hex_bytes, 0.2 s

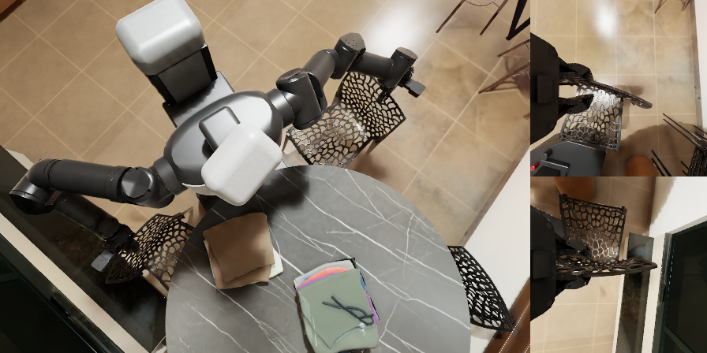R -589 1251 -97, -20 95 -25, -84 -4 54, 25. L 572 1226 615, 14 99 -6, -66 5 -75, 28. Camera 1203, 0 98 18, 100 0 0

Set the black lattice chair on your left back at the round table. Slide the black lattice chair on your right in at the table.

800800800800800800FFF80A7FB8068007EA7B6FFF
